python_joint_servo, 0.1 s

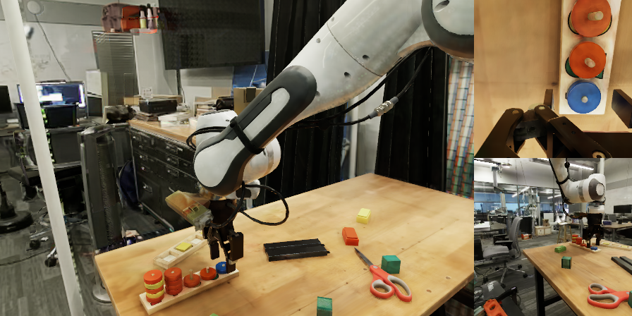R joints -4 23 8 -112 -5 134 106, 615 37 34, -1 0 -100, 99 -17 -1, 60. Camera 123 459 447, 70 -67 -25, -70 -71 -2
arm.servo_j([-0.070, 0.396, 0.138, -1.955, -0.090, 2.344, 1.854])
arm.gripper.move(0.060)

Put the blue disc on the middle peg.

arm.servo_j([-0.069, 0.406, 0.131, -1.966, -0.099, 2.376, 1.857])
